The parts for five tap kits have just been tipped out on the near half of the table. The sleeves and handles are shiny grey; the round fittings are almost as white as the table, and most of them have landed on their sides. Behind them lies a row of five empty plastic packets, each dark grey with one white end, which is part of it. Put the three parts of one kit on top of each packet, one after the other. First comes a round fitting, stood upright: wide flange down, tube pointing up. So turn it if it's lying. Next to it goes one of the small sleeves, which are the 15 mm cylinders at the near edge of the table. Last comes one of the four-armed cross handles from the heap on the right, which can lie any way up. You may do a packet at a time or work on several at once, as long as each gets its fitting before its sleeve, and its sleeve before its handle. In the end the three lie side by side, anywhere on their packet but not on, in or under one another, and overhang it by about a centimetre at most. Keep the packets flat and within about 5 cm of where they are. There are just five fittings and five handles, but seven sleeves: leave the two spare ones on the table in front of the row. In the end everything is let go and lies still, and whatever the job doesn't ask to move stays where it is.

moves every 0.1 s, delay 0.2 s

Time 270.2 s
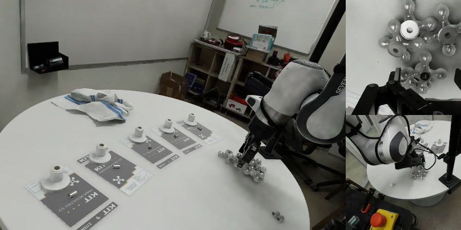C524 R578597406491598516466512407077e610439355

R499503502
hold
hold
hold
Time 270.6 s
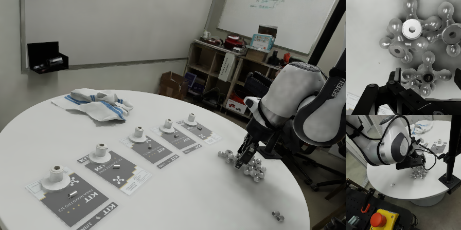C524 R578599406492598517465513407077e608440355

hold
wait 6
R500499499500500500460
R500499499500500500460
R500499499500500500460
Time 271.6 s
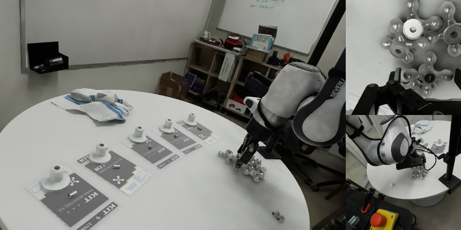C524 R578599407492598517464513407075e608440355

R500499499500500500460
R500499499500500500460
R500499499500500500460
hold
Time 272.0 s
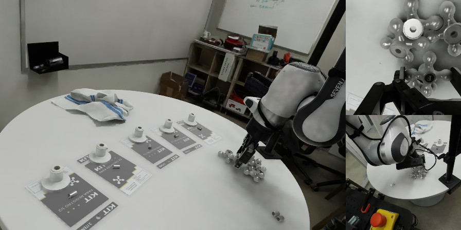C524 R578599407492598517464513407066e608440355

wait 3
R499486498
R498473497499501499490
R481462484498504500490
R465456471497508499490
R450462456495511499490
R441469447494513498490
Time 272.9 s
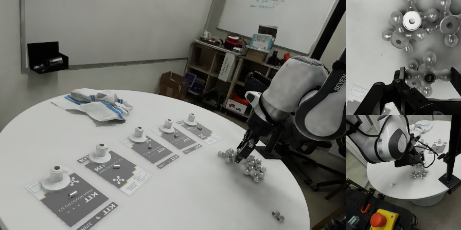C524 R573592405490598517461512409066e607435351

R437478443493514498490
R437484444494514497490
R439489448494514497490
R440492450494515497490
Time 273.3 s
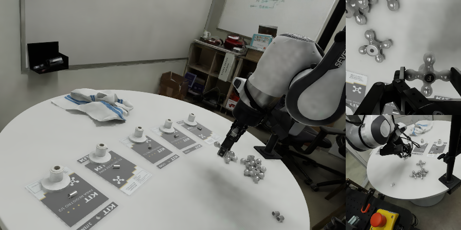C524 R553584389491599514449507414066e601427341

R438495453495515497490
R435497456495515497490
R433499457495515497490
R431501457495515497490
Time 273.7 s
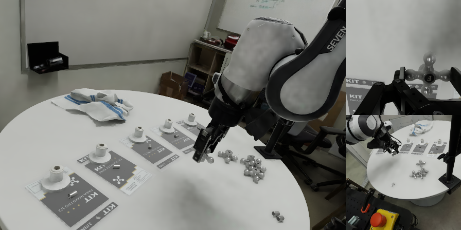C524 R535581371494599510437504422066e593426331

R430506457495515497490
R430510457496515497490
R429514457496515497490
R428517457496515497490
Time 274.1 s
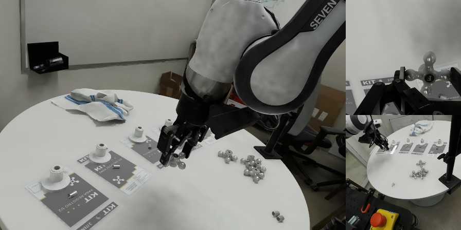C524 R515579356495600506427501432066e586428322

R428522458495515497490
R428526459495515497490
R441536469496512497490
R454544478497510497490
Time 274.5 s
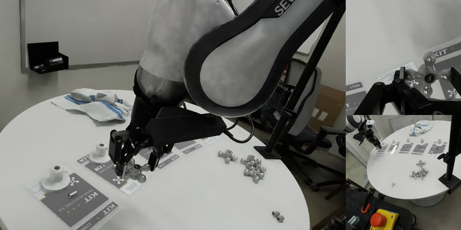C524 R496581340497600503417499444066e577435315

R471546491498507497490
R483545500498504497490
R491537505499502497490
R493529506499502497490
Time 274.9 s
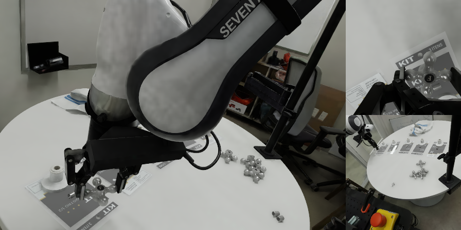C524 R486591333498600501414499450066e571445312

R494519506
R495512506
R497508505
R499506505
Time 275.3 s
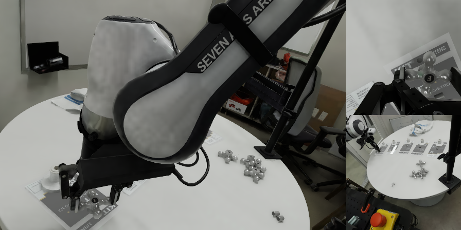C524 R485596333498600501413499450066e569452313

R499505504
R499504503
R499503501
hold
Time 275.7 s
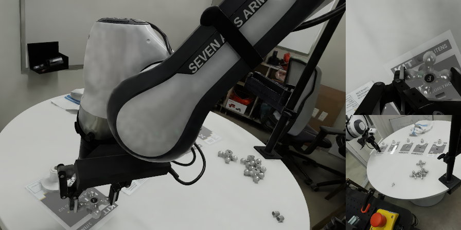C524 R485597334500600501413501451066e568453313

hold
hold
R500499498
R501499498
